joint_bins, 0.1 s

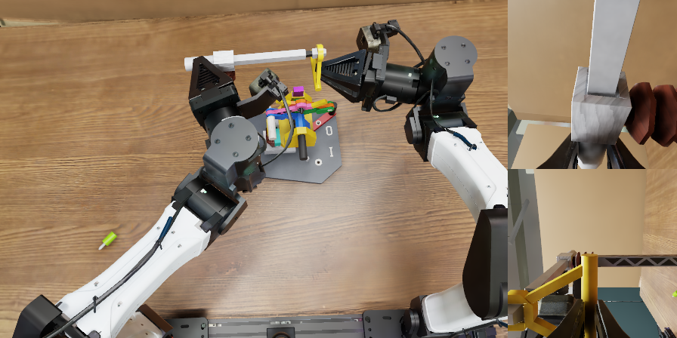R joints 1 97 61 38 -75 93, 400 -73 305, 22 97 2, -2 2 -100, 9. L joints -40 81 55 26 -59 84, 388 112 349, 95 32 1, 4 -9 -99, 20. Camera 34 27 900, 33 2 -94, -4 -100 -4

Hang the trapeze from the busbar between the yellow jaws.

128 128 128 128 128 128 0 128 128 128 128 128 128 24
